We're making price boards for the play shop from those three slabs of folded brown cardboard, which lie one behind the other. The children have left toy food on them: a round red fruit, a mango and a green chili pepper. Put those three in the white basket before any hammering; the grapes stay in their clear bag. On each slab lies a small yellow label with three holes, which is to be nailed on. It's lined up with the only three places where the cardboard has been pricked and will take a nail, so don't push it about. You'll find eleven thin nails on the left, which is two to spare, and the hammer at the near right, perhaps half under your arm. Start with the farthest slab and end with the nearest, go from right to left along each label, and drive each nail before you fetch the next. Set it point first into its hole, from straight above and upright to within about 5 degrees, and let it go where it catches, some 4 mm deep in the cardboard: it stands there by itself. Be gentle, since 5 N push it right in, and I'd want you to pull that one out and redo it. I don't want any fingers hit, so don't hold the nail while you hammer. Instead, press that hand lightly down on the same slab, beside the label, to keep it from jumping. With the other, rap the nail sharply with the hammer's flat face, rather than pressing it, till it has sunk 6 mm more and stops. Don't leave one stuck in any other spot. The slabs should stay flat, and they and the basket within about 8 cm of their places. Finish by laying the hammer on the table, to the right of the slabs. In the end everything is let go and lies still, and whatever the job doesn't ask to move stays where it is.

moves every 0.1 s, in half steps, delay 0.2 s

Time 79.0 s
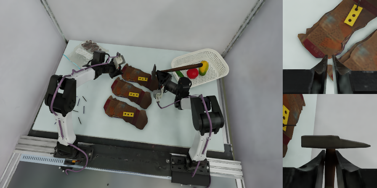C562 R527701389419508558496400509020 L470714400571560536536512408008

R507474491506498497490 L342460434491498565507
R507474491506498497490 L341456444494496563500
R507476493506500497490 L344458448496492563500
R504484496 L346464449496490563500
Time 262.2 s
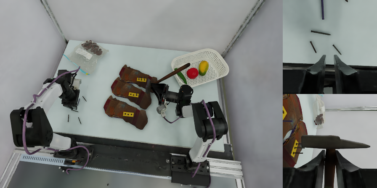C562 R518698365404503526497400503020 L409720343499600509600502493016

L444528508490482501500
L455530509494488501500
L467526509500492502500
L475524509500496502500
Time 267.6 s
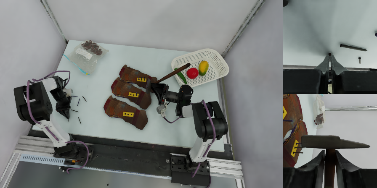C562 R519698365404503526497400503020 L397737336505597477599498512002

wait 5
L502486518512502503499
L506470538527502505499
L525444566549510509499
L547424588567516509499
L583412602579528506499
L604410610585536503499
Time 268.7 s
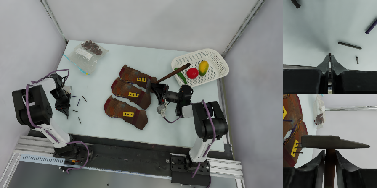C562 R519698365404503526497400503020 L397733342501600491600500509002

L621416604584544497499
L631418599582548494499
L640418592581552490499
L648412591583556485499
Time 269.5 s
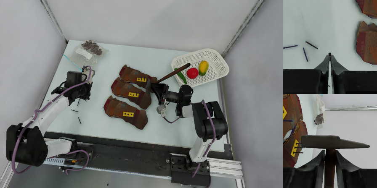C562 R519698365404503526497400503020 L434709363520577560593505463002

L674386550589572463499
L675378538590576459499
L663396525582574455499
L654420512570572457499
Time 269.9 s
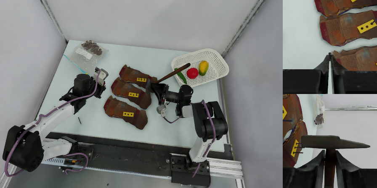C562 R519698365404503526497400503020 L458700368551550570577510437002

L637454502556566458499
L624470495546560461499
L599508502527546469499
L577542508510532479499
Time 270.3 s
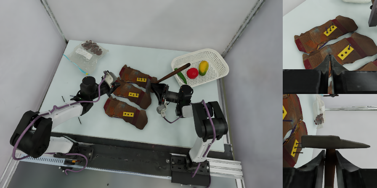C562 R519698365404503526497400503020 L478697371578523559557514419002

L563550508501520488499
L561544508497514494499
L557514508501512494499
L551492511507510493499
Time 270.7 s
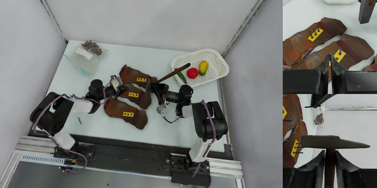C562 R519698365404503526497400503020 L487710370586520547546508412002

L537488512507506493499
L527492511507504493499
L523490510508504495499
L521486512508504495499
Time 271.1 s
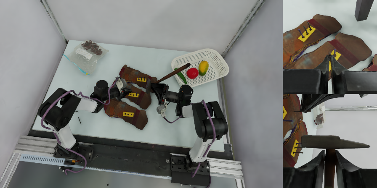C562 R519698365404503526497400503020 L492714370588522543543505410002

L521480512509504493499
L521478512509504493499
L519480510510504495499
L519480510510504495499
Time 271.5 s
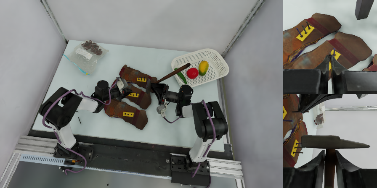C562 R519698365404503526497400503020 L492716370588523542542505410002

L519478510510504495499
L517482508510504495499
L511488505508502495499
L504494502
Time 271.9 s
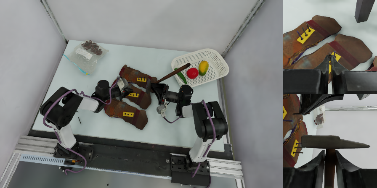C562 R519698365404503526497400503020 L493714371588521542542506409002

L502496500
hold
hold
hold
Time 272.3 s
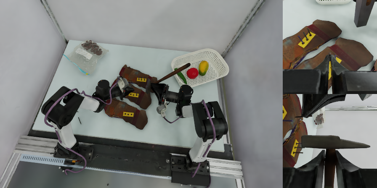C562 R519698365404503526497400503020 L494713371589518542541508409002

hold
L498508500496500502499
L498514502
L498520502492500503499
L498526500492500505499
L498530500492500505499
L496530500490498505499
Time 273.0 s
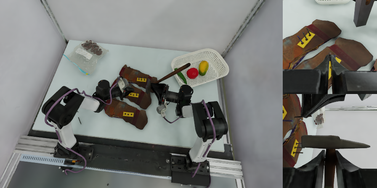C562 R519698365404503526497400503020 L495714371589519541541507409002

L498524500492498505499
L498522500492498505499
L496524500492498505499
L496524500492498505499
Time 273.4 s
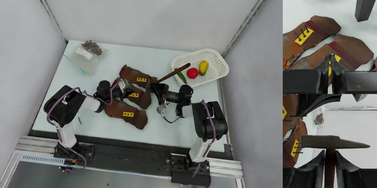C562 R519698365404503526497400503020 L495717371589521541541506409002

L496528500492498505499
L496528500492498505499
L496526500492498505499
L496520500494498505499
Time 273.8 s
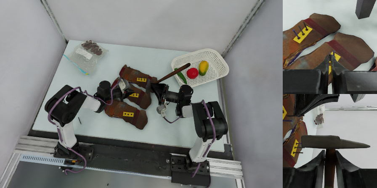C562 R519698365404503526497400503020 L494719371589522541541505409002

L496512502
L498510502
L498510502
L496510502
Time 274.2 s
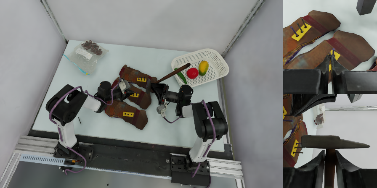C562 R519698365404503526497400503020 L494720371589523540540504409002

L498510502
L496510500
L498508500
L498506500
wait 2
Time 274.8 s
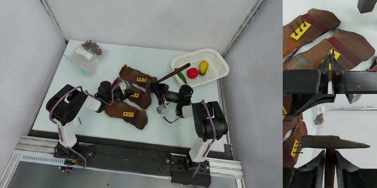C562 R519698365404503526497400503020 L494721370588525540540503409002

hold
hold
hold
hold
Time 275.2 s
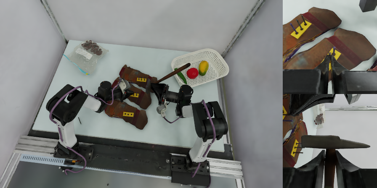C562 R519698365404503526497400503020 L494722371588525541541503409002

L500500500500502498499
hold
L500502500
L502498500
L500500500
L500502498498502498499
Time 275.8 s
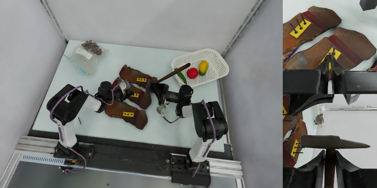C562 R519698365404503526497400503020 L494722371588526541541503409002

L500504498
L500506498
L500508498
L500508498496502500499
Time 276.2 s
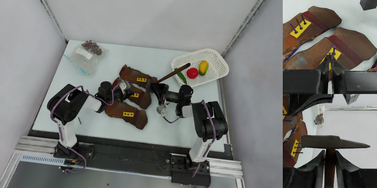C562 R519698365404503526497400503020 L494723371588526541541503409002

L500506498
L500508498
L500508498
L500506498
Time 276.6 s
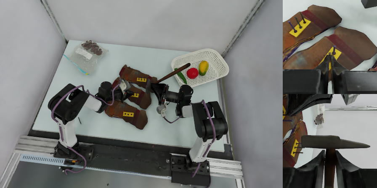C562 R519698365404503526497400503020 L494724371588526541541502409002

hold
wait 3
L500502498
L502504498
L502504498
